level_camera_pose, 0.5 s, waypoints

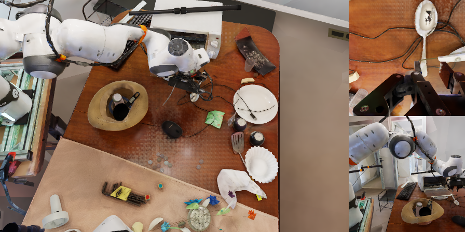R 109 965 656, 28 93 24, -89 16 43, 33. Camera 1078, 0 90 43, 100 0 0
R527741414528593524411516543033

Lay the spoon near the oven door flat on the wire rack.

R531765417528593524411515543028
